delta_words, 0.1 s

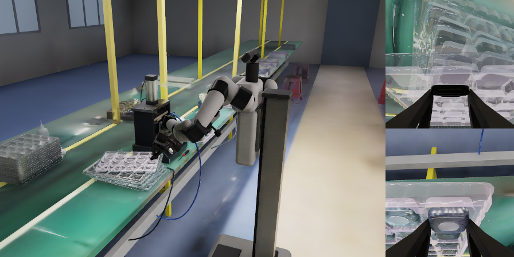R 56 843 2146, -38 91 17, -42 -1 -91, 38. L -198 756 1667, -39 92 2, -5 0 -100, 38. Camera 867, 0 34 94, 100 0 0

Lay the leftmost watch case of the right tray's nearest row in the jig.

R right 3 up 37 near 10 tipaway 0 close 6 L left 1 down 7 near 1 tipaway 0 close 6
